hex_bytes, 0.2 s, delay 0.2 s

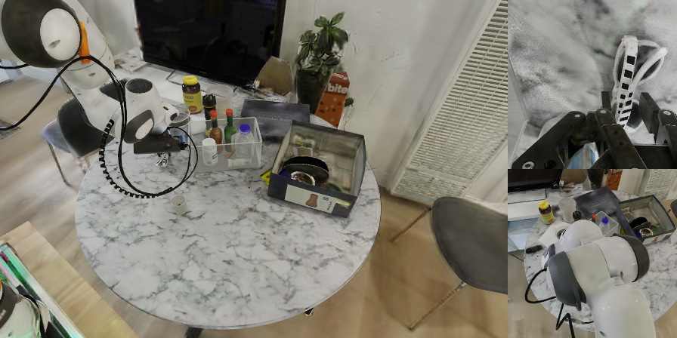R -319 712 803, -5 96 27, -99 -1 -12, 34. Camera 735, 2 70 71, 100 -3 0

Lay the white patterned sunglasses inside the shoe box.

8018057FC8008008009E5
